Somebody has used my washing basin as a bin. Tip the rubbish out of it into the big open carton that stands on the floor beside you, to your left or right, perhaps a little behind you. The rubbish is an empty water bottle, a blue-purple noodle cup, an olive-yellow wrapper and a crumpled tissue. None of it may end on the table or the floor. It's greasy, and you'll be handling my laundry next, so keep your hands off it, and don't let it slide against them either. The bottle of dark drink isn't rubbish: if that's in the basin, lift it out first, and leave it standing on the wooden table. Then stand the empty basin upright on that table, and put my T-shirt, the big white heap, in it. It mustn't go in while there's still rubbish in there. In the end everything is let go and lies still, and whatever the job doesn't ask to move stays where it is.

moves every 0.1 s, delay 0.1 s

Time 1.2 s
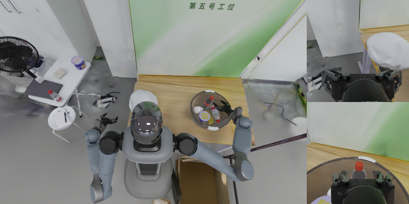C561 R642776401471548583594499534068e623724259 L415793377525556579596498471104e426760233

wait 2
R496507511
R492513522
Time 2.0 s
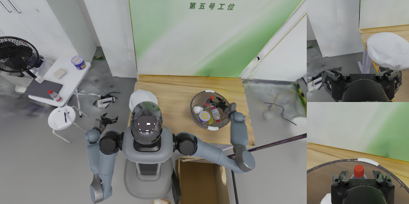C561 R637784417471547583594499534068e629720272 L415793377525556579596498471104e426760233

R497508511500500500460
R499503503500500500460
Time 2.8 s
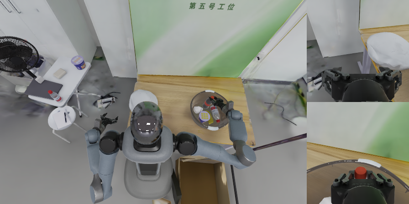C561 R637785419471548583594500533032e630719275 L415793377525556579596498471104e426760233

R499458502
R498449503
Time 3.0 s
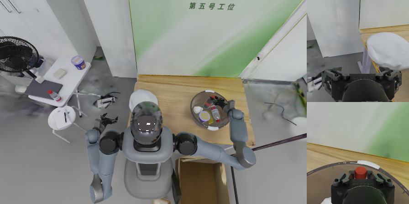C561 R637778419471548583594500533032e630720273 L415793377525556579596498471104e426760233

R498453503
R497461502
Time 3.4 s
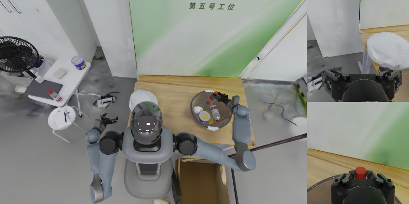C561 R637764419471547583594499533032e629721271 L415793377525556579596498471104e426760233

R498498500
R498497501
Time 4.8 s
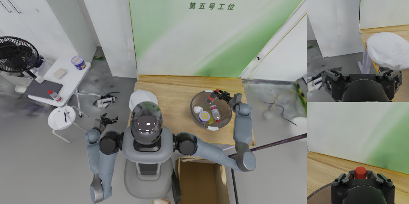C561 R636754420471548583594500533032e630720273 L415793377525556579596498471104e426760233

R497450536
R498465551
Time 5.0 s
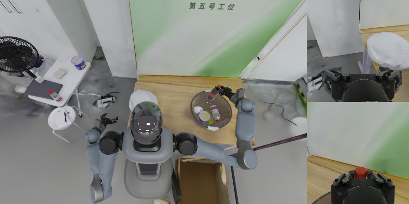C561 R635742427470546583594500534032e632715279 L415793377525556579596498471104e426760233

R499492559
R501508562
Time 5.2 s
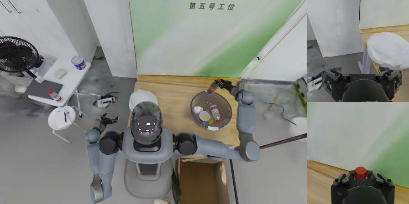C561 R633737440469545584594499535032e634706289 L415793377525556579596498471104e426760233

R500521561
R499522560
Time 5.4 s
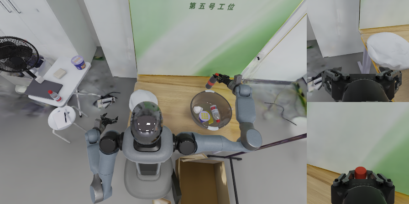C561 R632739453469545584594500535032e633696303 L415793377525556579596498471104e426760233

R497532552
R497543545
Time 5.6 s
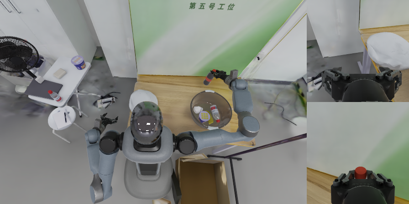C561 R630743466469545584594500535032e631691316 L415793377525556579596498471104e426760233

R501560527
R503567515
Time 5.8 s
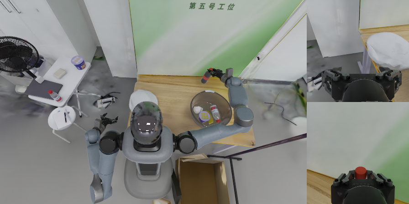C561 R628754473469546583594500535032e628692326 L415793377525556579596498471104e426760233

R507569506
R505566503
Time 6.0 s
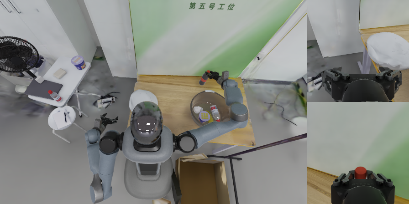C561 R628768474470546583594500534032e626696332 L415793377525556579596498471104e426760233

R505551501
R506540499
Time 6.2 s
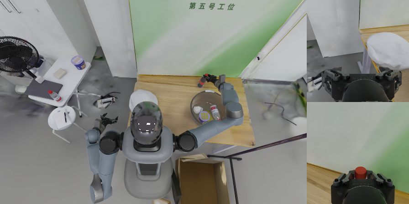C561 R628779474470547583594500534032e624700336 L415793377525556579596498471104e426760233

R506526500
R505520500
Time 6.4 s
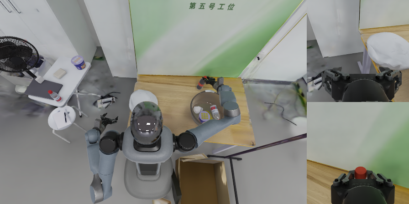C561 R628785474470547583594500534032e623703339 L415793377525556579596498471104e426760233

R505509500500500500532
R505503500500500499532
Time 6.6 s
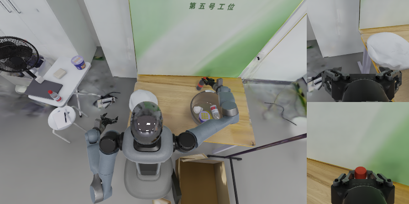C561 R628786475469546583594500534034e623704340 L415793377525556579596498471104e426760233

R505503499499501499528
R503504498499501499510
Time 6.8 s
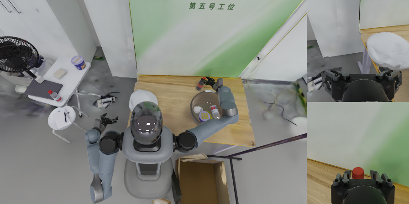C561 R629786475470546583594499534061e623704340 L415793377525556579596498471104e426760233

R502504498
R503504497
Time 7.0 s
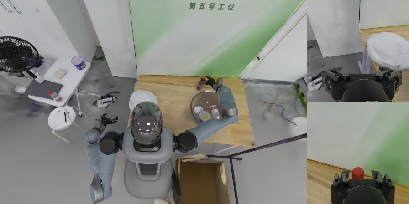C561 R629786475470546583594499534062e623704340 L415793377525556579596498471104e426760233

R503503497
R503502498
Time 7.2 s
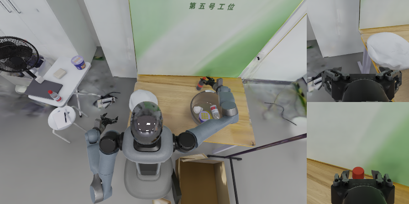C561 R629787475470547583594499534062e623704340 L415793377525556579596498471104e426760233

R501502499
hold
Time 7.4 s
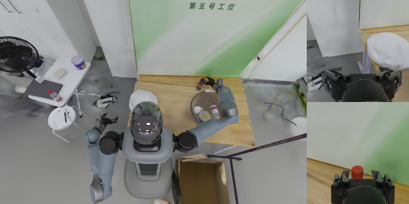C561 R629787475471547583594499534062e623704340 L415793377525556579596498471104e426760233

hold
R504493488
R509486475
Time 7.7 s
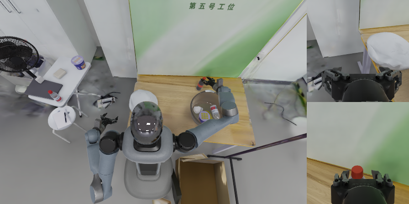C561 R629787473470548583594499534062e624703337 L415793377525556579596498471104e426760233

R516476460501500499500
R513473450501499497500
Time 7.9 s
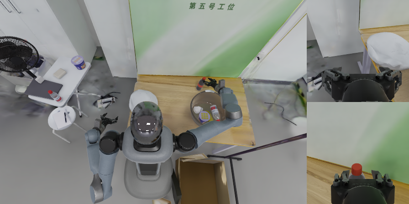C561 R634782465472548583594497534062e628700328 L415793377525556579596498471104e426760233

R507471445503498491500
R499471445505497485500
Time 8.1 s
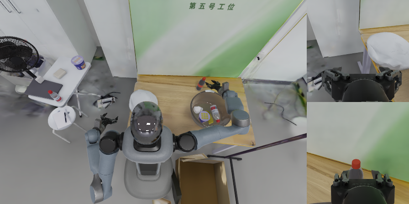C561 R638778453475550583593489534062e632699313 L415793377525556579596498471104e426760233

R492472449506496485500
R491472454507496486500
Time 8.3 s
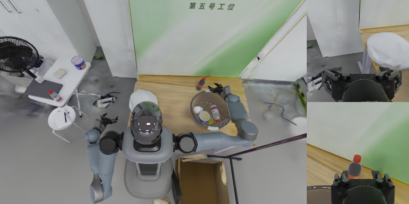C561 R638773441480551584590477536062e634702296 L415793377525556579596498471104e426760233

R494471454507496484495
R496471452507496483495
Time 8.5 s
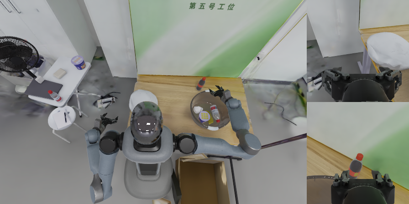C561 R638769431484550585586464537061e633708281 L415793377525556579596498471104e426760233

R496471446507495480495
R498474441506495478500
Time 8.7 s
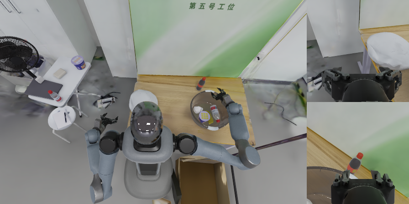C561 R638764420489548587578450538058e628715267 L415793377525556579596498471104e426760233

R500482437503493476500
R502488436500491474500
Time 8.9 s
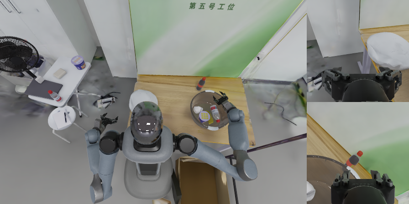C561 R639760407493549587566436540057e622718253 L415793377525556579596498471104e426760233

R507498436497490472500
R509505436494489472500
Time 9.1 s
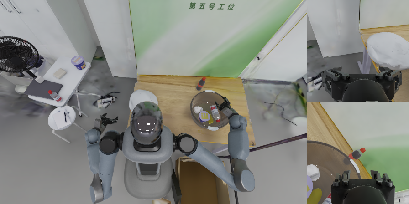C561 R640760394498552586548425546057e615717243 L415793377525556579596498471104e426760233

R511514438490488472500
R514519441488488472500
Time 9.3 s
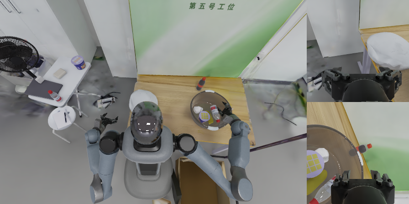C561 R643763380502558581527421556057e608715235 L415793377525556579596498471104e426760233

R514526446487487473500
R515529448485488473500
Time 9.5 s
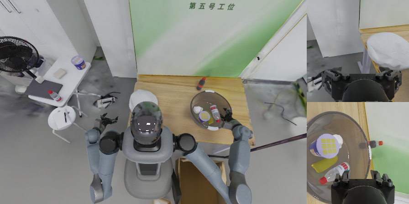C561 R646768369507565575505424565057e603711230 L415793377525556579596498471104e426760233

R515532452484489475500
R513533455484489476500
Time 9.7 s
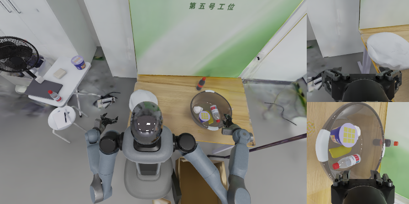C561 R649774358515572568486434574057e599708226 L415793377525556579596498471104e426760233

R510530464487491481500
R507524471490493486500
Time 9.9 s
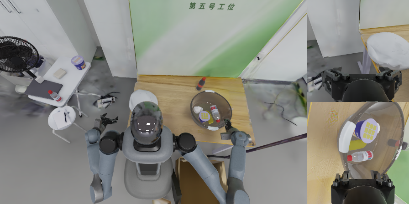C561 R652781350522576561471446579057e597707224 L415793377525556579596498471104e426760233

R503512486494496493500
R499504495e500494500
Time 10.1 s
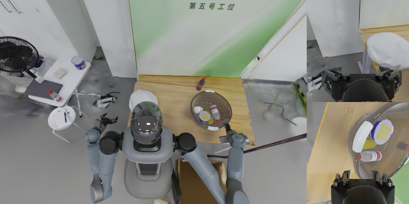C561 R653784346525578557466452581057e596705223 L415793377525556579596498471104e426760233

hold
hold
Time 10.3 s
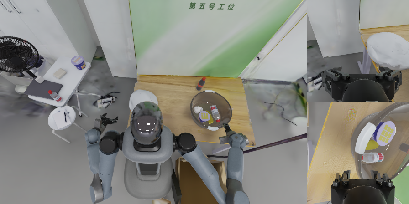C561 R653784346525578557466452581057e596705223 L415793377525556579596498471104e426760233

hold
hold
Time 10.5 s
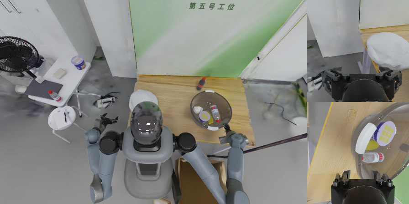C561 R653784346525578557465452581057e596705224 L415793377525556579596498471104e426760233

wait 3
R502512508
R504524516
R506536523
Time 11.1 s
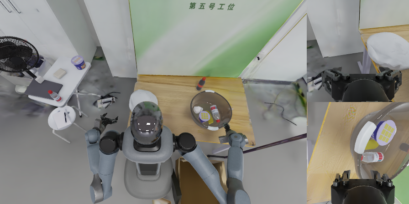C561 R653788350525578558465452580057e600706226 L415793377525556579596498471104e426760233

R510540527
R509534523
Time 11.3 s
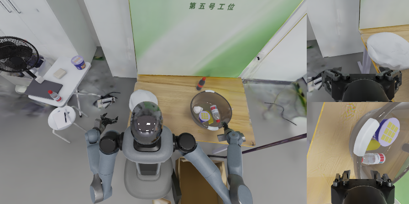C561 R655796356525578558465452580057e605709231 L415793377525556579596498471104e426760233

R508527516
R506515507500500500460
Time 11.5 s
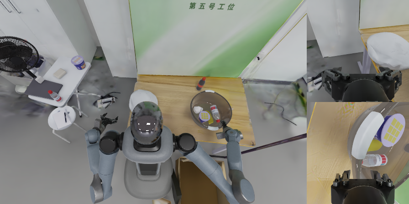C561 R657801359525578558465452580057e609711235 L415793377525556579596498471104e426760233

R503505501500500500460
R502501498500501500460
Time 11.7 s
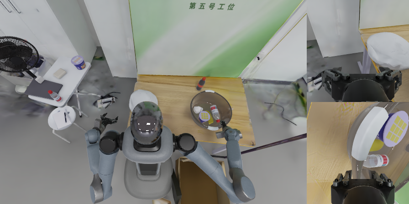C561 R657802360525578558465452580027e610711236 L415793377525556579596498471104e426760233

R500501499500500500474
R500500500500500500482
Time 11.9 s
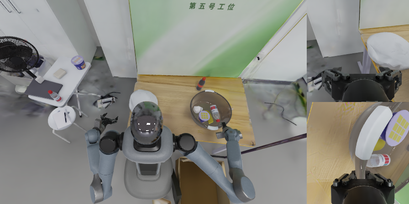C561 R657803360525578558465452580020e610711236 L415793377525556579596498471104e426760233

R500499500500500500482
R500490500500500500482
R500480500
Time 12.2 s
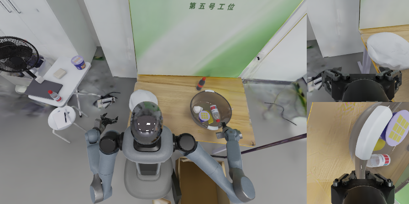C561 R657802359524579557465452581020e610711236 L415793377525556579596498471104e426760233

R500473502
R500472504
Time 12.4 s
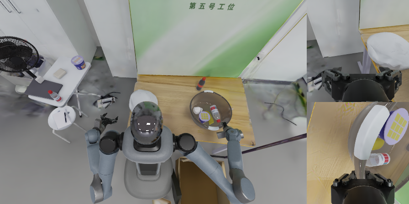C561 R657798358524579556466453581019e609710235 L415793377525556579596498471104e426760233

R501480506
R500490504
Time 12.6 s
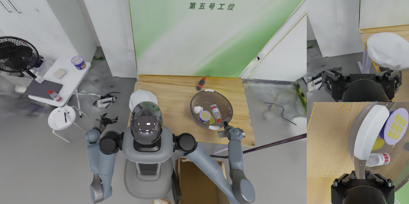C561 R657794359525579557465453581019e609710234 L415793377525556579596498471104e426760233

R500496502
R500496503
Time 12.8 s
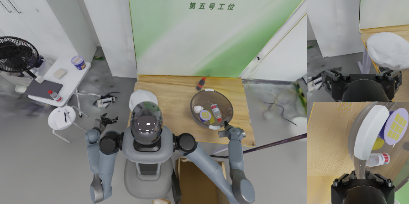C561 R657794359525579556465453581019e608710234 L415793377525556579596498471104e426760233

R500496504
R500496504
R500496503
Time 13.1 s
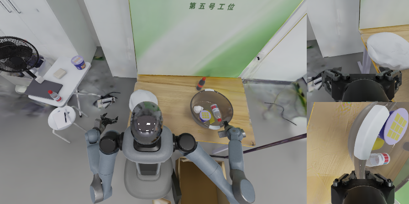C561 R657794359525579557465453581019e608710234 L415793377525556579596498471104e426760233

R500497502
hold
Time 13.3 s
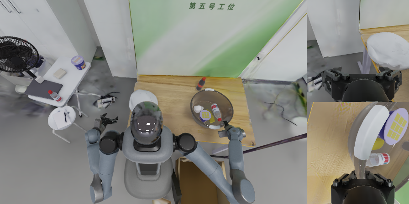C561 R657793359525578557465452581019e608710234 L415793377525556579596498471104e426760233

hold
hold
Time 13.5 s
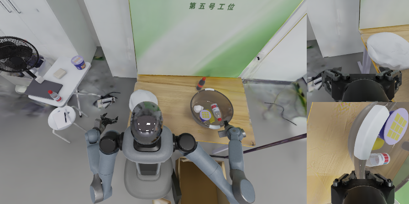C561 R657793359525578557465452580019e608710233 L415793377525556579596498471104e426760233

R503498485
R505495470501499501490
R510494448
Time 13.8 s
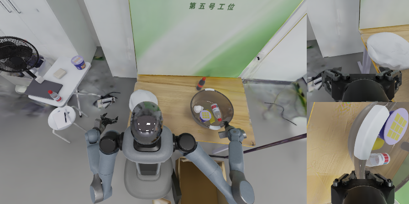C561 R657792354523578559465451579019e604709230 L415793377525556579596498471104e426760233

R513492438500499500490
R515492431
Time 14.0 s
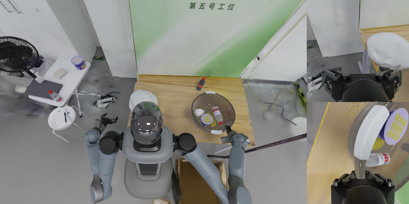C561 R659790342522577559463450579019e596707224 L415793377525556579596498471104e426760233

R514492430500500500490e465464478
R514492429500499500490e469458484
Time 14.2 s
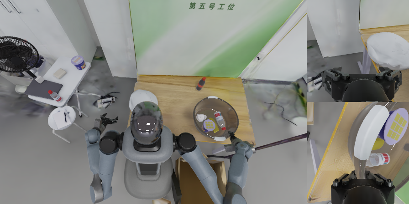C561 R661787329522576561463449577019e588701219 L415793377525556579596498471104e426760233

R514494426
R515495424498500500490
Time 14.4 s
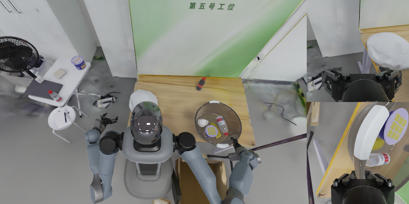C561 R662786315521577561461450577019e582695216 L415793377525556579596498471104e426760233

R515493427e481473496
R515494427499500500490e489468501
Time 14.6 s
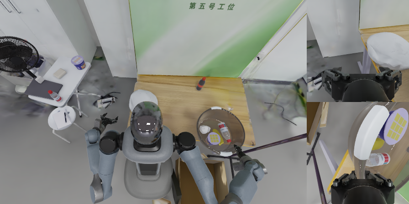C561 R665784302520576562460449576019e577690215 L415793377525556579596498471104e426760233

R515497424497500500490
R514501422496501500490
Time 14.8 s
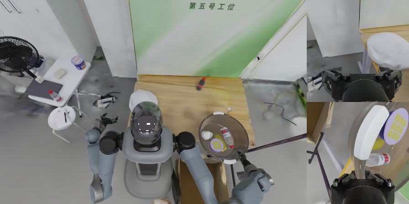C561 R666783288520577561458450576019e575686215 L415793377525556579596498471104e426760233

R514500423496500500490
R513509425493500498490e504487505
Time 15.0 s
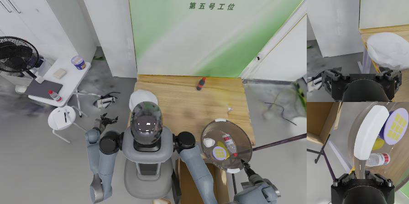C561 R668782274519578560456452576019e575683215 L415793377525556579596498471104e426760233

R513516426490500495490e504491504
R503523431486500494490
